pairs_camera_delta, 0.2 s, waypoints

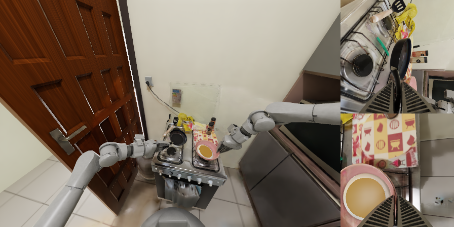R 331 261 676, -25 69 68, 94 35 -1, 4. L -18 209 646, 75 11 65, 43 -83 -36, 14. Base. Camera 665, 0 -85 -53

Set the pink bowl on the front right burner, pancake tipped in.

R: position x=+0 y=+0 z=+0 rotation rx=+0.0 ry=+0.0 rz=+0.0 grip=-4 | L: position x=-34 y=+29 z=-6 rotation rx=-6.0 ry=+0.1 rz=-8.7 grip=-14 | base forward=+0 left=+0 turn_left=+0.0
